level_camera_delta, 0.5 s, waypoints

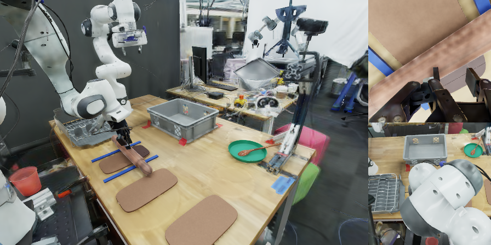R -299 477 772, 18 98 11, -10 -10 99, 42. Camera 546, -2 43 90, 100 5 0

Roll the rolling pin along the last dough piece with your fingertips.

R528513521497500499501
